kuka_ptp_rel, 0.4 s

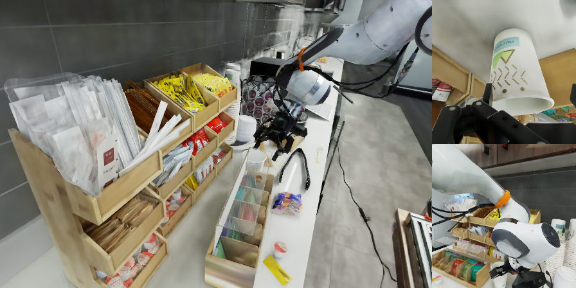R joints -4 29 -26 -110 59 112 -132, 586 -132 101, 21 62 -75, -93 36 3, 88. Camera 376 625 559, 42 -77 -48, -87 -50 5

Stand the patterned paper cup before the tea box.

PTP_REL {A1 0.48, A2 1.54, A3 1.31, A4 0.15, A5 1.46, A6 1.76, A7 -0.37}
GRIP(88.4)
